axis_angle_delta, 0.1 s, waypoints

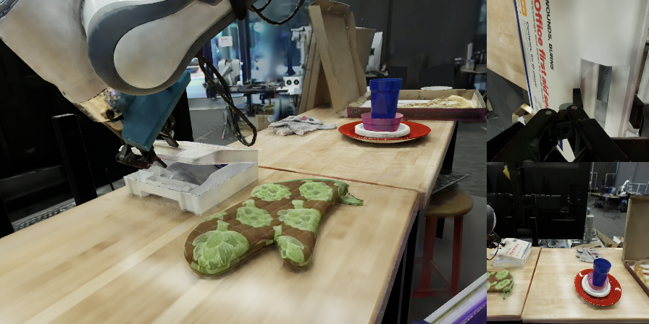R 518 420 104, 41 -54 -74, -27 70 -66, 44. Camera -69 587 270, 82 -48 -32, -52 -85 -8

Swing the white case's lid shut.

position: -1.2 4.7 2.4; rotation: 0.78 0.62 -0.09 4.0; gripper: 4.4
